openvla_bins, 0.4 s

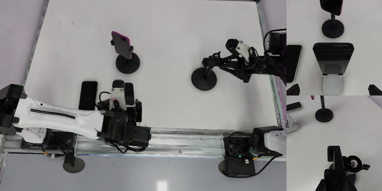R 285 -109 763, -69 -12 72, 48 -82 32, 25. L -73 23 753, 3 -49 87, 100 1 -2, 94. Camera 886, -1 -37 -93

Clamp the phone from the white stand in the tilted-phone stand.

128 128 128 128 128 128 38 125 125 134 128 125 127 255
